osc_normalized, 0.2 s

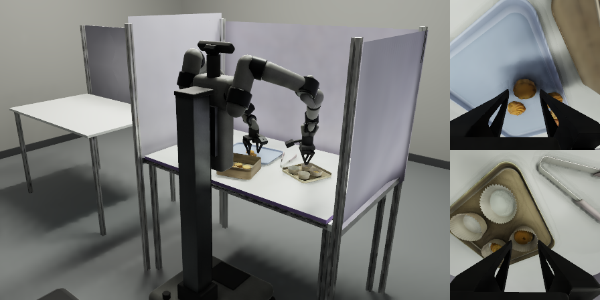R 459 -238 48, -2 1 -100, 79 61 -1, 47. L 427 61 36, -1 0 -100, -92 39 1, 56. Base. Camera -1313 -1148 819, 73 59 -34, 63 -78 0

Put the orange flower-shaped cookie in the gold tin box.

[0.039, -0.016, 0.113, -0.006, -0.026, -0.005, -0.05, 0.001, 0.003, -0.028, 0.000, 0.000, 0.000, -0.28, 0.000, 0.000, 0.000]
